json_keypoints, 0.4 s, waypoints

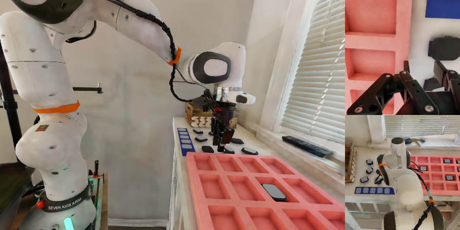R 501 -115 54, 1 -1 -100, 31 95 -1, 43. Camera 150 -474 286, 39 89 -26, 92 -38 7
{"arm": {"points": [499.9, -113.4, 174.3, 491.4, -144.3, 54.5, 510.9, -84.8, 54.1]}}

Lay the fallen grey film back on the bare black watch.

{"arm": {"points": [495.0, -63.1, 176.1, 491.8, -74.5, 56.1, 499.0, -53.2, 56.0]}}
